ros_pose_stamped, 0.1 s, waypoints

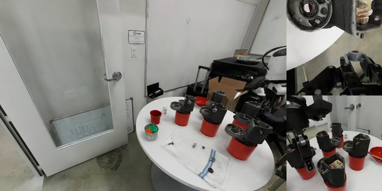R 346 -210 242, -14 -34 -93, -14 -92 36, 22. Camera 333 716 607, 71 -53 -46, -59 -81 2
pose: {position: {x: 0.3459, y: -0.2104, z: 0.2423}, orientation: {x: 0.979, y: -0.084, z: -0.058, w: 0.179}}
gripper: {position: 0.0220}

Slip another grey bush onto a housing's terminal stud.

pose: {position: {x: 0.3419, y: -0.2220, z: 0.2326}, orientation: {x: 0.981, y: -0.056, z: -0.063, w: 0.174}}
gripper: {position: 0.0004}
